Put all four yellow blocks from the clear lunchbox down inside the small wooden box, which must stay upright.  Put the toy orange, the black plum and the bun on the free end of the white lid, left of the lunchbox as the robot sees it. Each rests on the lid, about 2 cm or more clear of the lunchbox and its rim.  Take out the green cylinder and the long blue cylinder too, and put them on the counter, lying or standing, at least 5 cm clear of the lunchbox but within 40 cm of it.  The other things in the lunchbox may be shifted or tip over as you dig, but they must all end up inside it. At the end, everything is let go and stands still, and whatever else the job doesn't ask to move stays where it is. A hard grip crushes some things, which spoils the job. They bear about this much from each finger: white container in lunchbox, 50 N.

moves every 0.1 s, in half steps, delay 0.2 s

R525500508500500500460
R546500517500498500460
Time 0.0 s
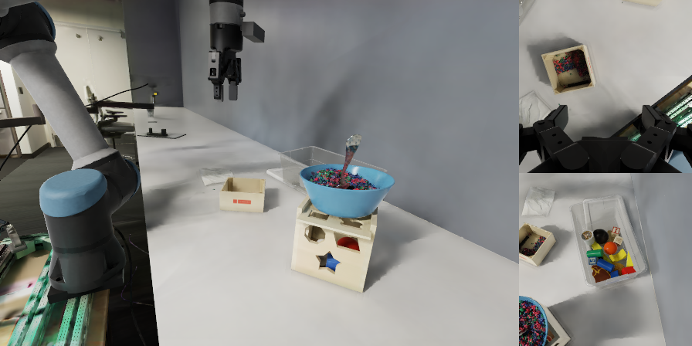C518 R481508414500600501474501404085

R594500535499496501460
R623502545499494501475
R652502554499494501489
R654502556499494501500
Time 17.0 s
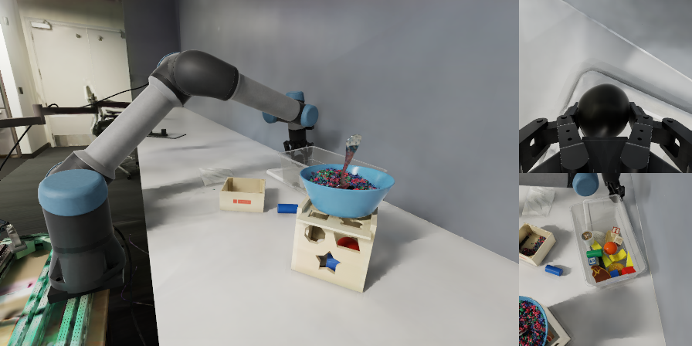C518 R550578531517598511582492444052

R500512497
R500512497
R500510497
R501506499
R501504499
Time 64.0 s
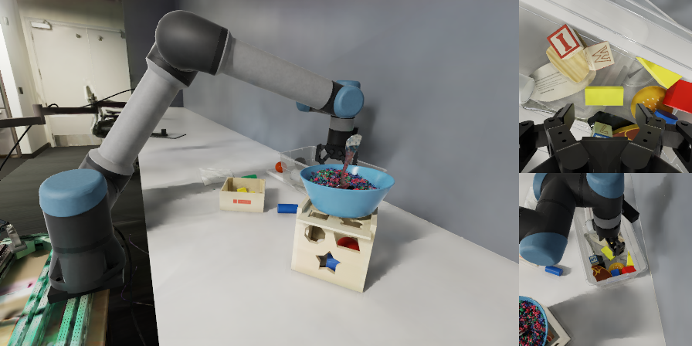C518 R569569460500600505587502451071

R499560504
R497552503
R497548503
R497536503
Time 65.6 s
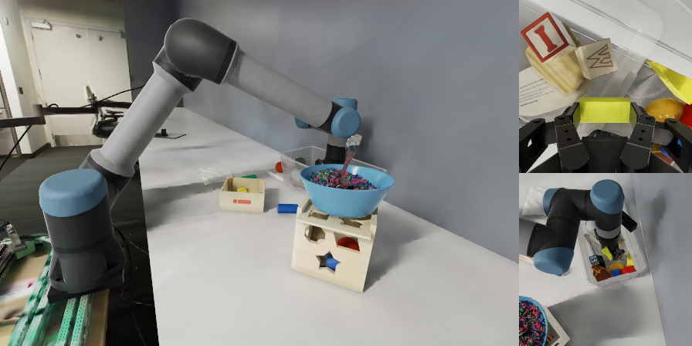C518 R569581462500600505588502452055

R496470499
R497438497
R498416496
R501418496
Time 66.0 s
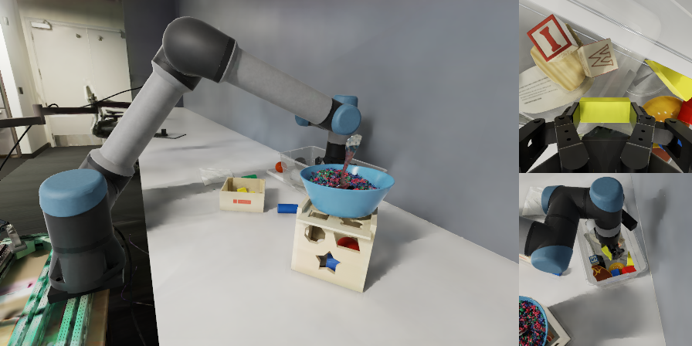C518 R569579461500600505588503452055

R501434496
R501466499
R501480499
R500494500
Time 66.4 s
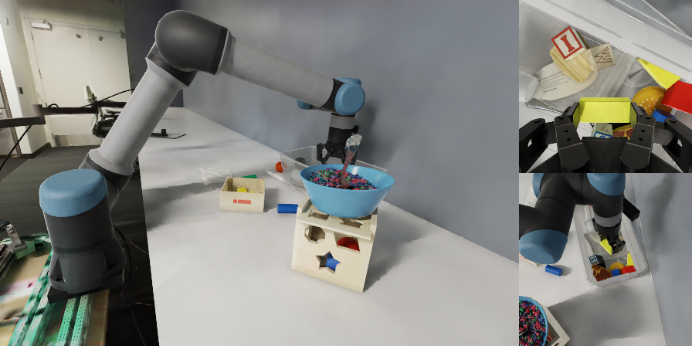C518 R568566461499600505588503452055

R500494500
R501494501
R501494501
R500496500
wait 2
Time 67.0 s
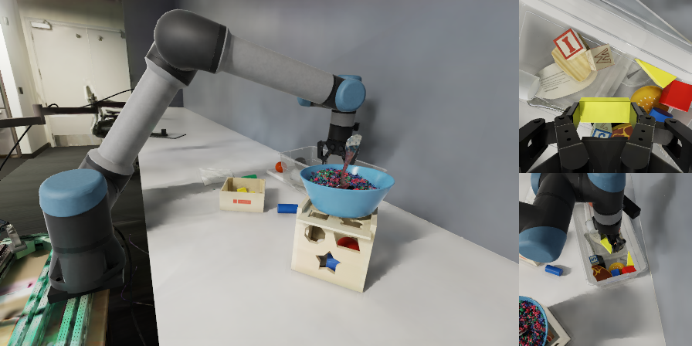C518 R569565461500600505588503452055

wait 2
R499478499
R497456497
R477428490500510500490
R455416484500518503490
R413436474499534504490
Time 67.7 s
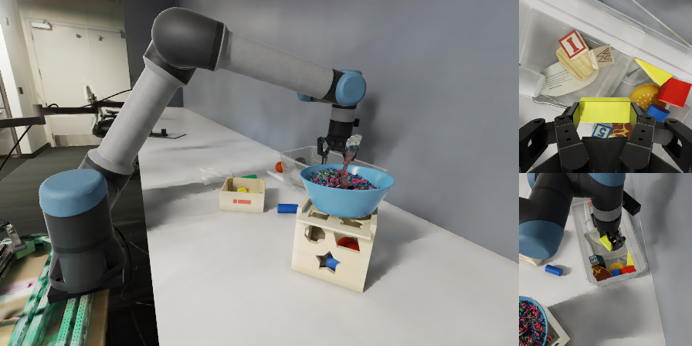C518 R568561461500600505588503452055

R386464472500542506490
R366492467500552506490
R365496469500552506490
R365502466499552507490
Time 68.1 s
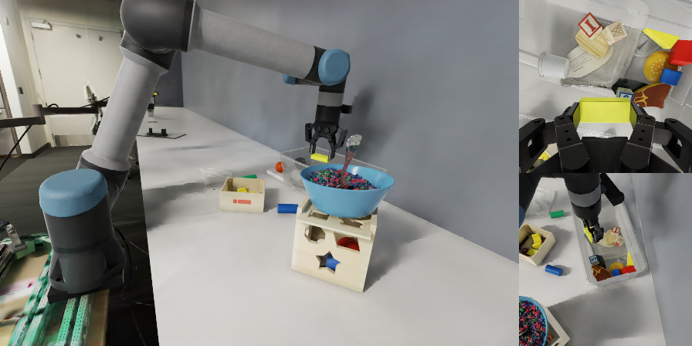C518 R552550456498600505575505435055

R365502469499552507490
R365500469499552507490
R365500469499552507490
R365500469499550507490
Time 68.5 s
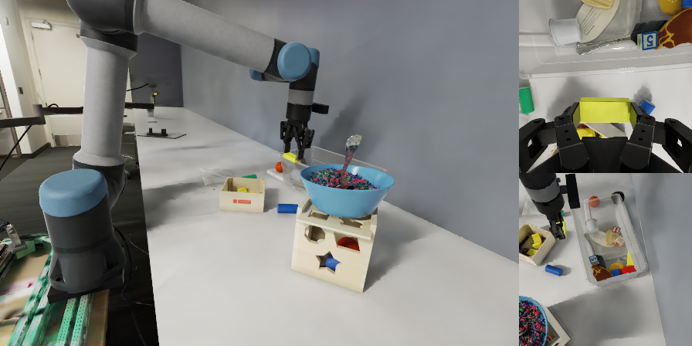C518 R527549450496600506550507414055

R365502469499552507490
R366510470499550507490
R368518471499550507490
R397560481498538506490
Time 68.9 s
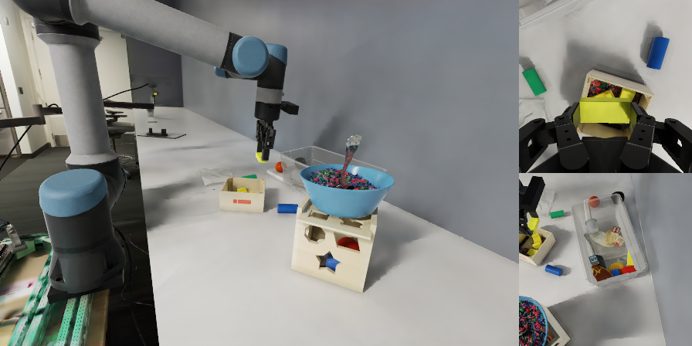C518 R503549445494600507520508402055

R423594491499528504490
R458620503499512504490
R475620507
R491598508
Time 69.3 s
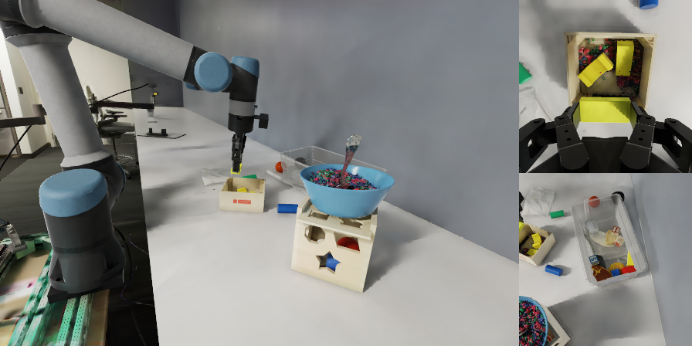C518 R485561442492599508497508400055

R492576506
R495550503
R495542503
R496524502
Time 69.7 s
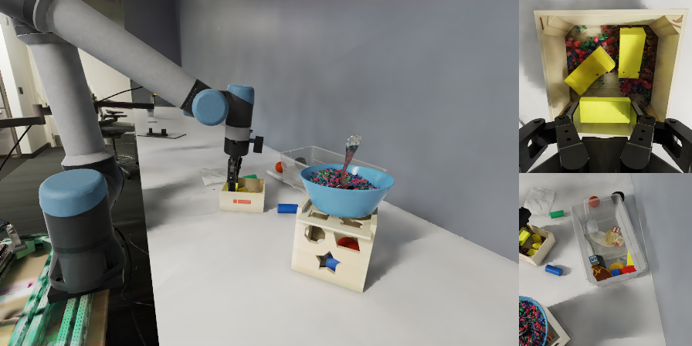C518 R483577443492599508496508400055

R496512502
R497504500
R497504500
R499504499
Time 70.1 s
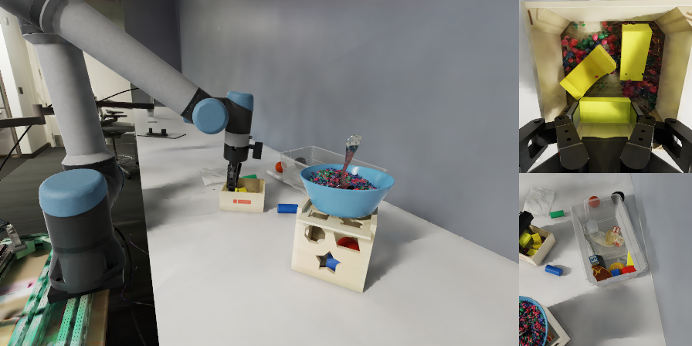C518 R483580443492599508496508400055

hold
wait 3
R500500500500500500514
R500500500500500500512
R500500500500500500512
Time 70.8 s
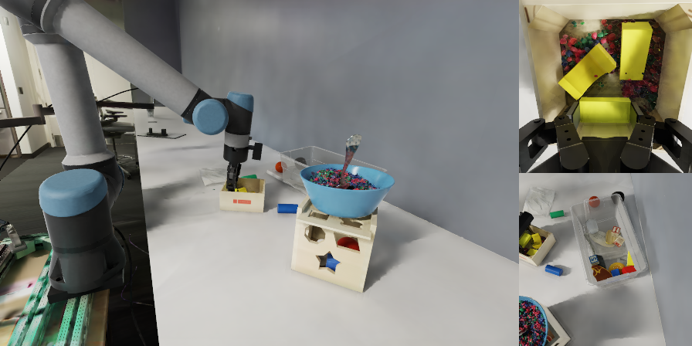C518 R483581443491599508496508400055

R500500500500500500507
R501478499
R503456497
R517412496500496497500
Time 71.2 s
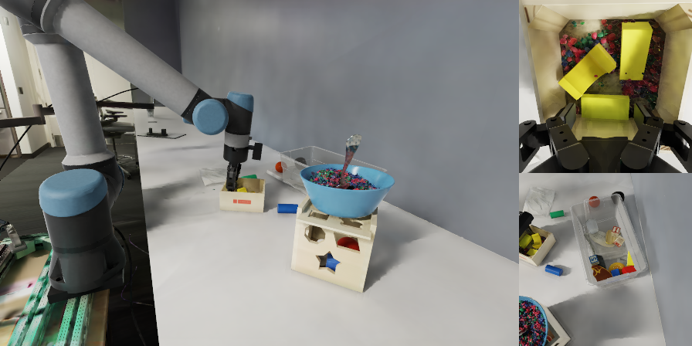C518 R483580443491599508496508400068

R528386495500494497500
R565376502502482494518
R593390507505472494518
R624430519505458491516
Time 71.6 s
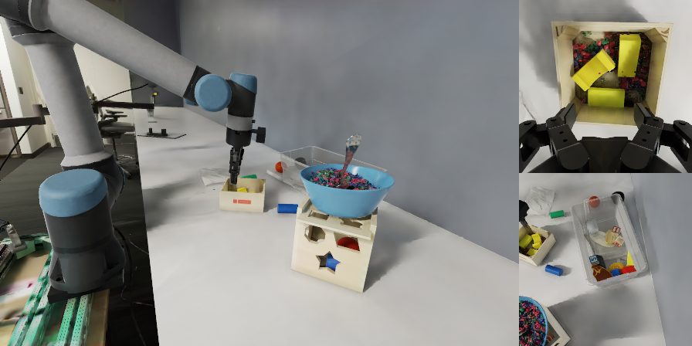C518 R486565442492599508499508400068

R633462524505454491500
R641488528504450493500
R642492527505450491500
R643496528504450490500
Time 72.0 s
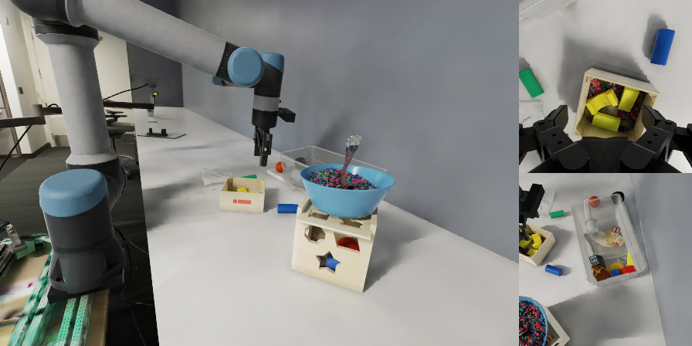C518 R507554446494599509524510403085

R642498530504452490500
R642498530502452491500
R643498528502450491500
R643498528504450490500
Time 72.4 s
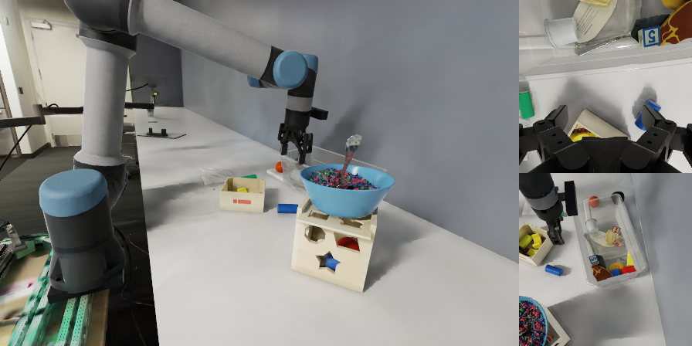C518 R533553451497599510553510416085

R643498528504450490500
R638498528502452491500
R636498527502452491500
R609520524501462493500
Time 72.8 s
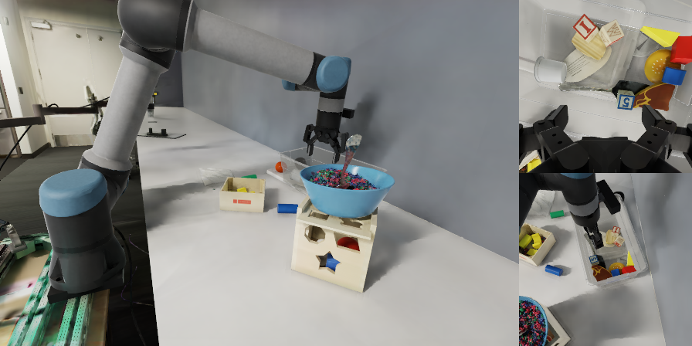C518 R559553456499599511577508437085

R583542520501472493500
R541552515500486497500
R520544510501494499500
R503524505
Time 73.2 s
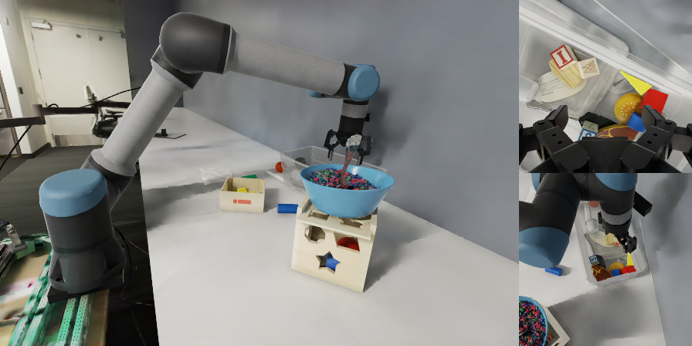C518 R576557460501599512589505454085

R501510501
hold
hold
R500518503499500499500
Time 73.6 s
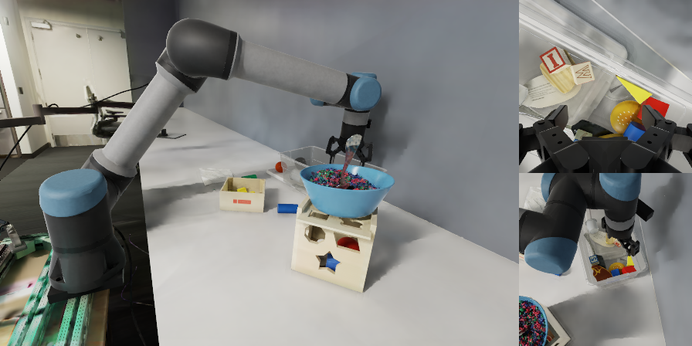C518 R578562461501599513590505457085

R500538506499502499500
R501560508
R502566510497502500500
R501558508
R500544506
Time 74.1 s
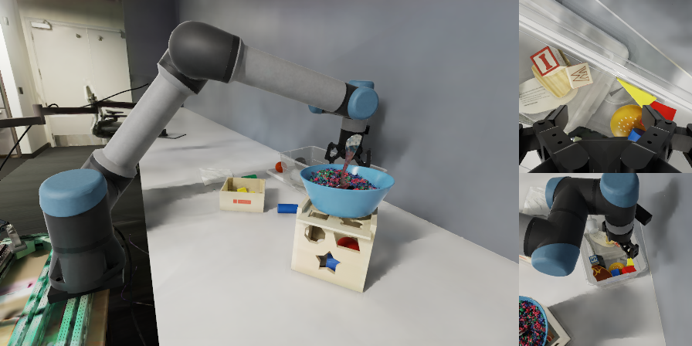C518 R579569462502599512590504456085

R499532504
R500528503
R499518501
R499508501
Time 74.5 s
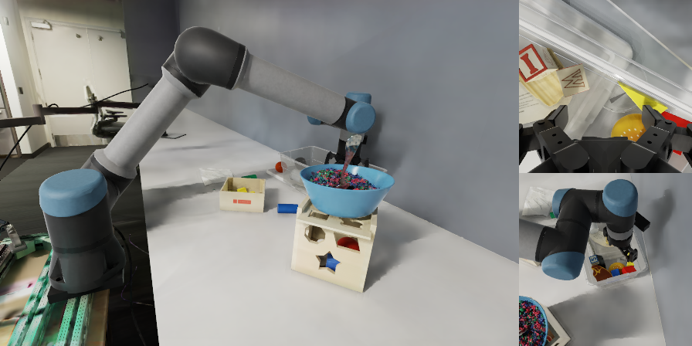C518 R579577463502599511590503456085

R499504501
hold
R485502505
R468502509
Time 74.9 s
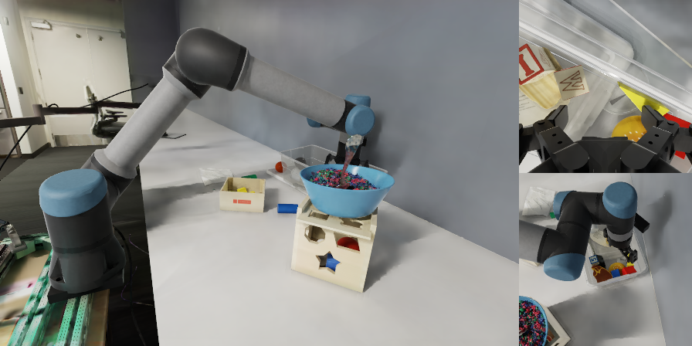C518 R579578463502599511590503456085

R454502510
R452498509
R454496504
R453494501
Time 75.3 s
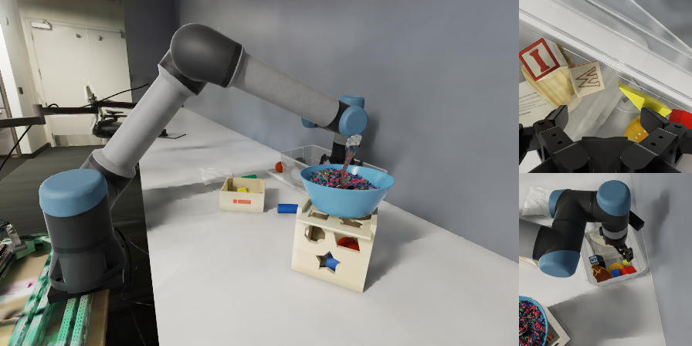C518 R575579464501599511590503456085

R456494498
R460494500
R477492499
R492492501
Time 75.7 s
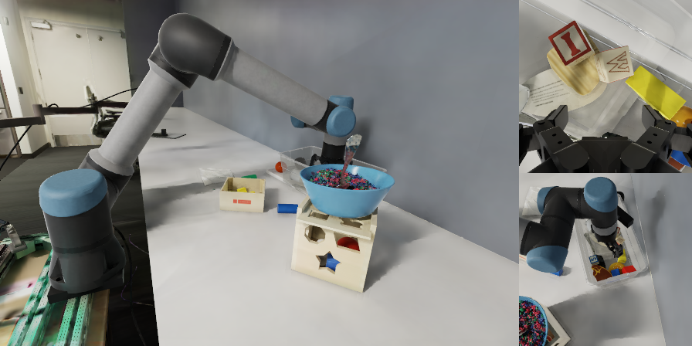C518 R566580465501599511590504456085

R500470497
R501448496
R504422490501518501460
R508412488501534501460
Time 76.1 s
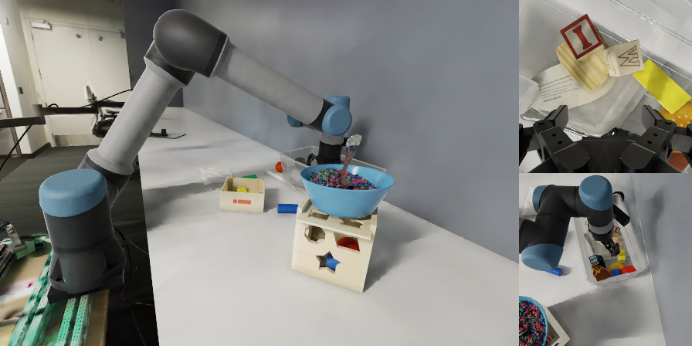C518 R563579464501599511590504456085

R518434486502568504460
R525462487502588507470
R528486487502608510484
R528492487504610511495
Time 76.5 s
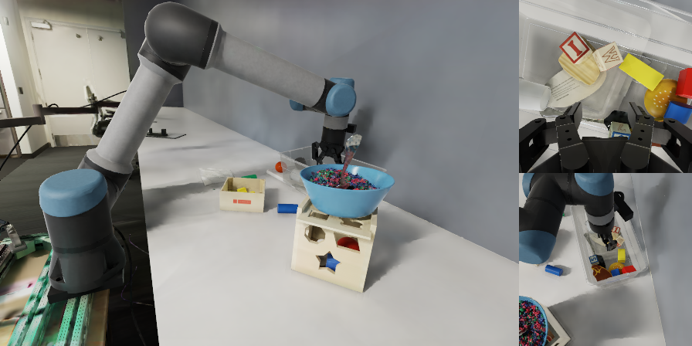C518 R565566463501599511574506433048

R528496487504612511500
R530496487504610511500
R530496487502610513500
R530496487502610513500
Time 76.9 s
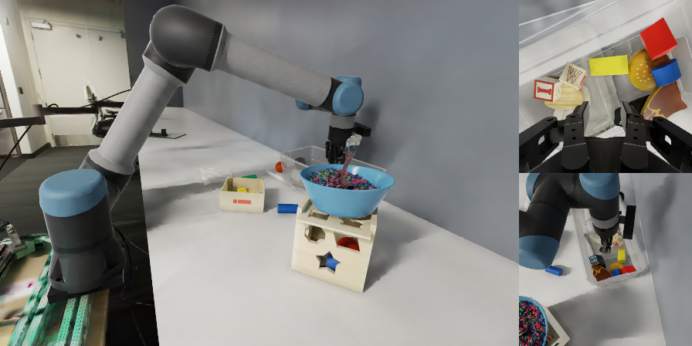C518 R569565460502599512514511402038

R529498485504612511500
R528498487504612511500
R525498487504598511500
R522498490502586510500
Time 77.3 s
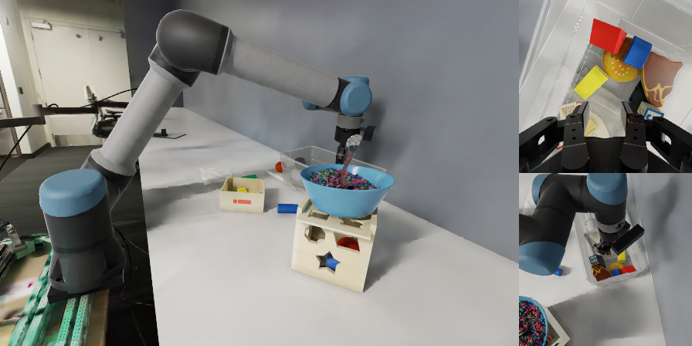C518 R574565458503599512446511416038

R518498492502558507500
R512498495502542504500
R507496495501518501500
R503498497500508500500
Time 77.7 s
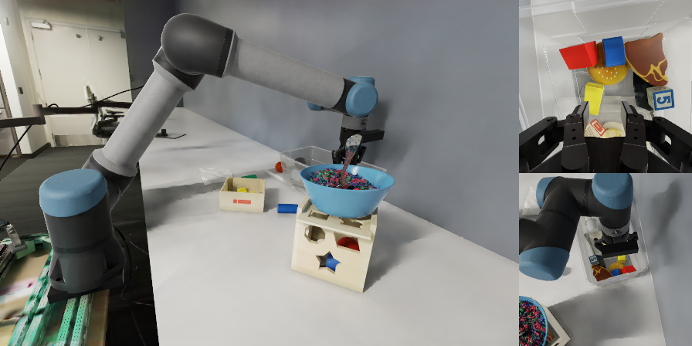C518 R577565457503599512413508451038

R503498497
R501496499
R501496499
R501496499
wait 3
R505502497511512494512
R511506494521524489512
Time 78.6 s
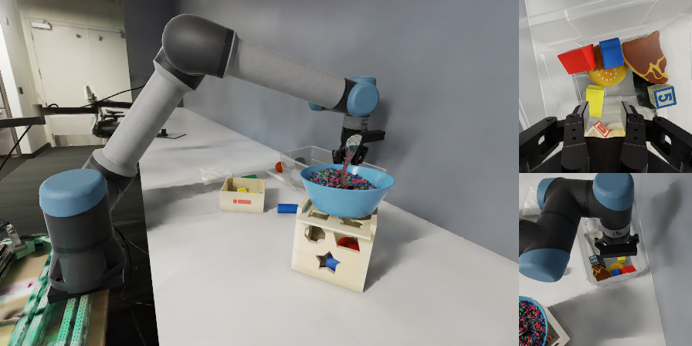C518 R578565457503599512410508457038

R514528496526530486511
R516544503523526489500
R510556509514516493500
R508552512505508497500
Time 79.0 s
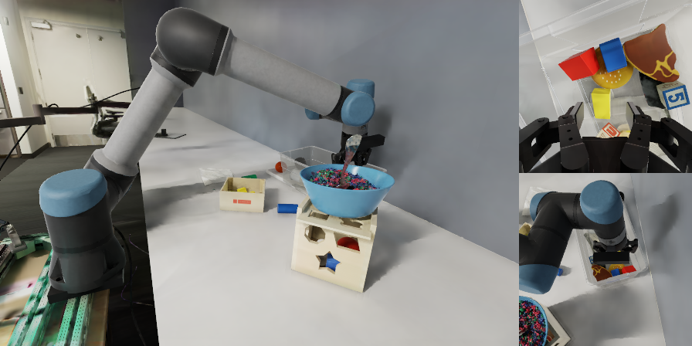C518 R580567456510597521406516469050

R504546511
R504540511
R502528507
R500522506
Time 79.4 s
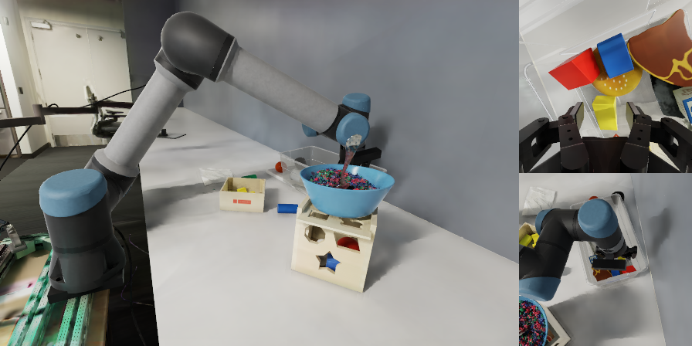C518 R582576458515595526405521477050

R497510503500500503460
R497504503500500503460
R496502502499500501460
R499504501500500500467
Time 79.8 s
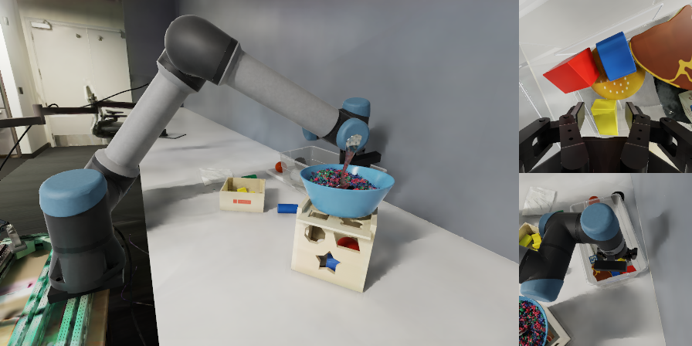C518 R582579458515596526405521477048

R499504501500500500473
R499504501500500500473
R499504501500500500473
R499504501
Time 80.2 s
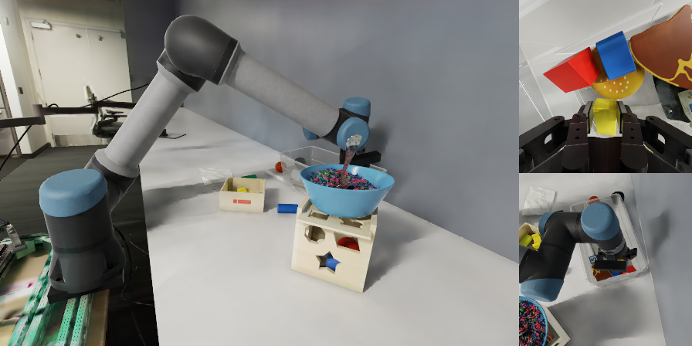C518 R582578458515596525405521477027

R496486496
R492468491
R489436482
R487416478
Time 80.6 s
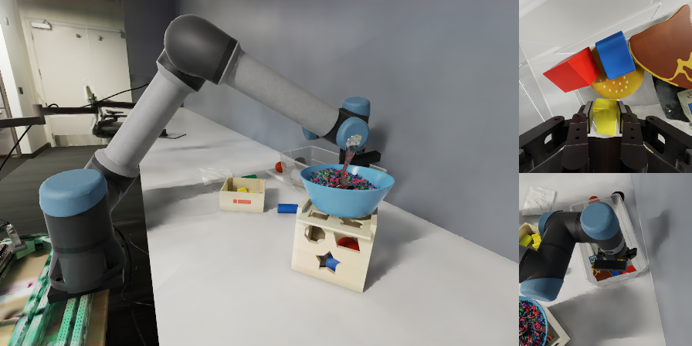C518 R582577458515596525405521477027

R489420479
R492436485
R498464493
R501478496
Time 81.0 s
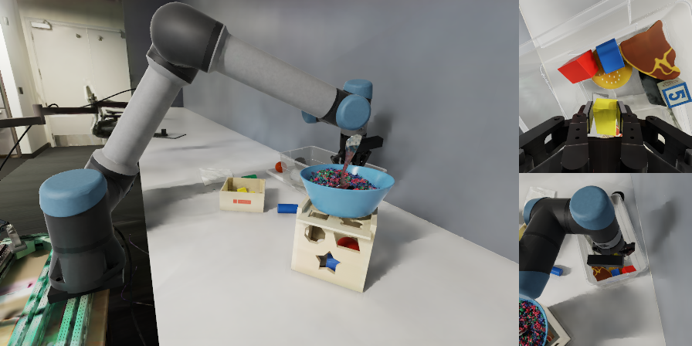C518 R580567455514596525405520477027

R503490500
R501492499
R503492500
R501494499
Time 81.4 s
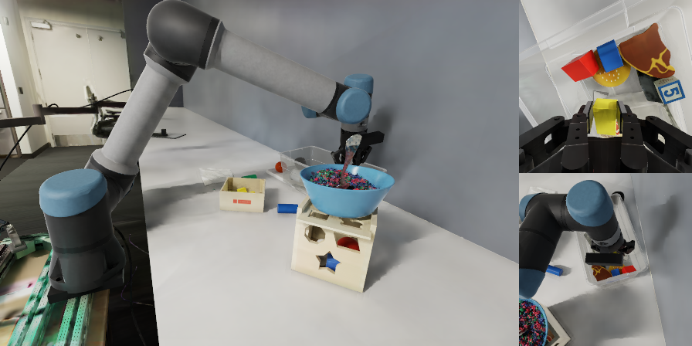C518 R579563454514596525405520477027

hold
hold
hold
hold
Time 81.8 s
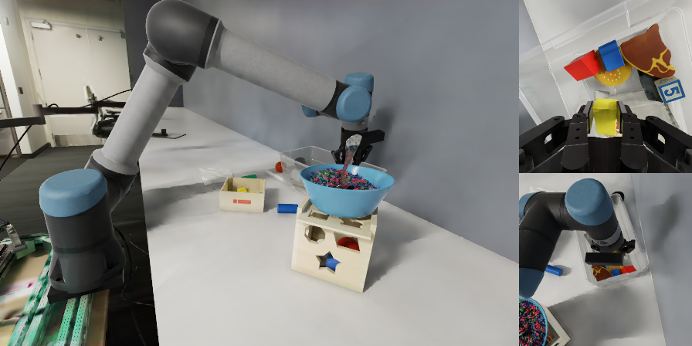C518 R580562454515596526405521477027

R497478495
R492456488
R480420477
R470400471499500501490
R430418467496504504490
R397452468491508508490
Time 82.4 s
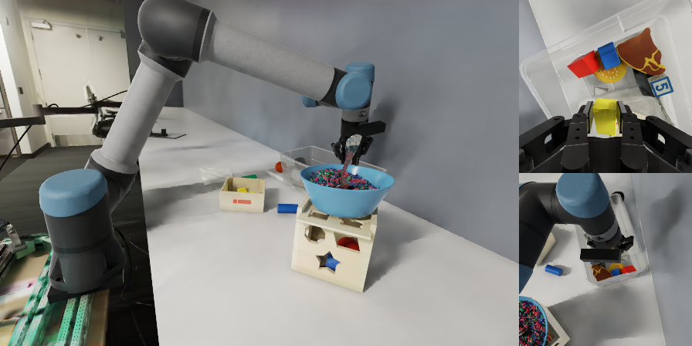C518 R578556452514596525405520477027

R361486467488510511490
R349492468485512511490
R338498469485512511490
R338500469485514511490
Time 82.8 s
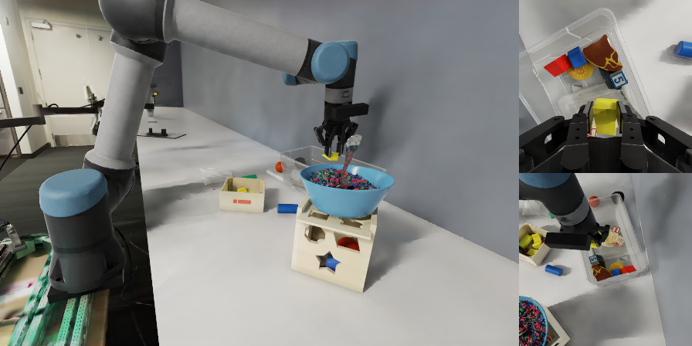C518 R558545445510598519403514480027

R338502469485512511490
R338502469485512511490
R338500469485512511490
R339500467485514511490
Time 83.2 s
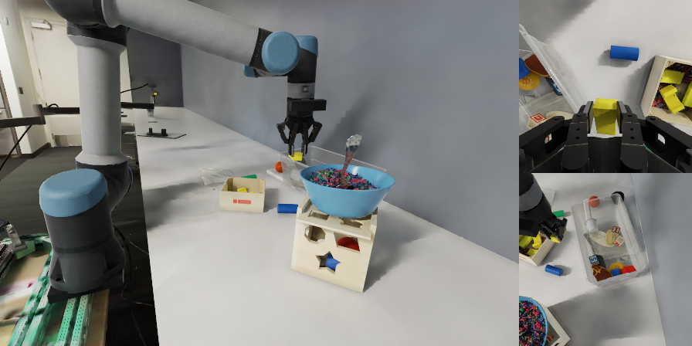C518 R532544440506599511401507486027

R352506471485512508490
R365514474486510507490
R410554481490506505490
R444592488495504503490
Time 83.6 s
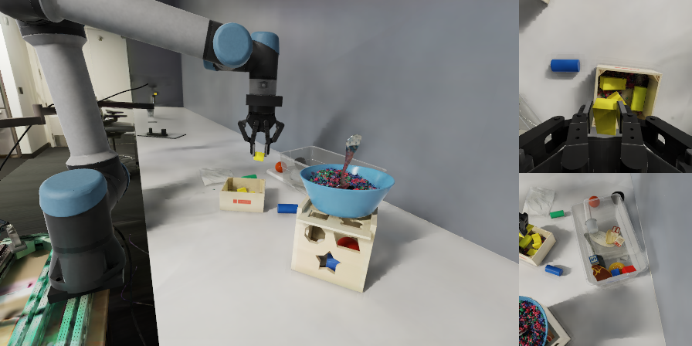C518 R504544434500600501400500494027

R480626493
R488634495
R496612496
R496588496
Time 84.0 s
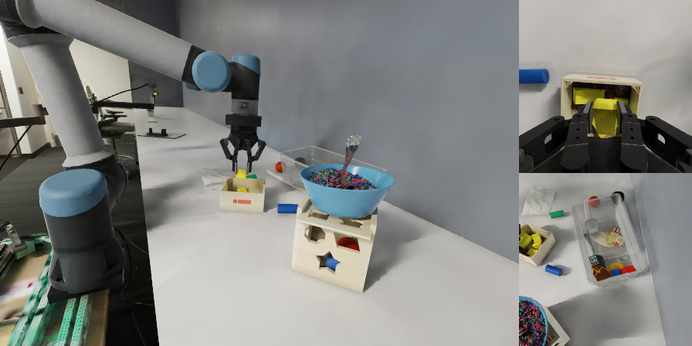C518 R491561431498600497400498497027

R497556497
R499546499
R499524499
R499512499
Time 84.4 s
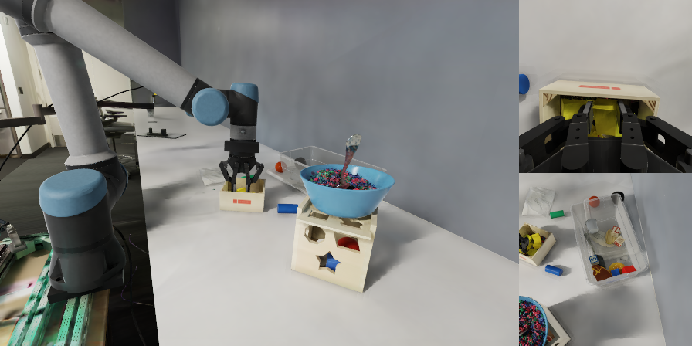C518 R490575431498600497400498497027

hold
hold
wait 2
R500502500499500501514
R500502500499500501513
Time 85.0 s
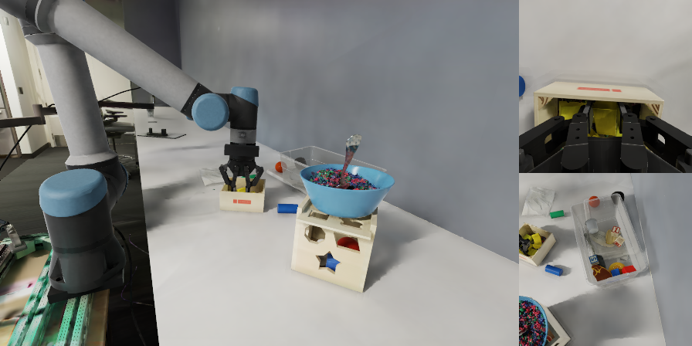C518 R490577431498600497400498497027

R500502500500500500513
R500500500500500500507
R501478501
R501458501
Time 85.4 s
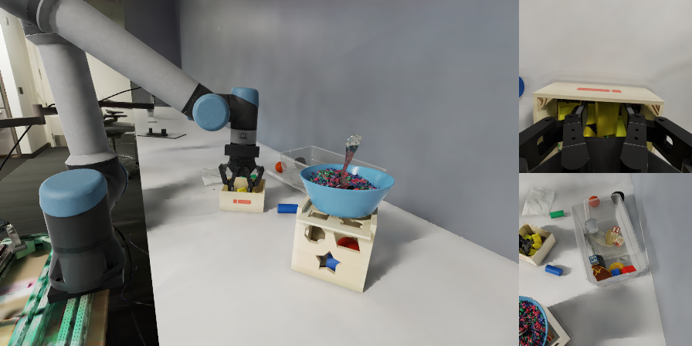C518 R490578431497600496400497497040

R510416506501494501500
R519390509501488501500
R548390518503464500540
R568410523501446501540
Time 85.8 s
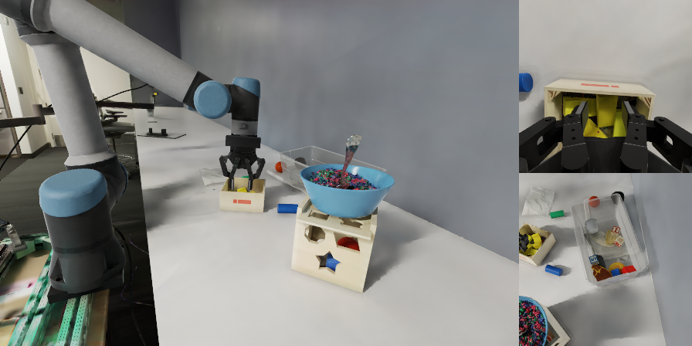C518 R491568431496600497400496495040

R587452529503426503540
R592476528503420505531
R597498530504414504520
R600498529504414504508
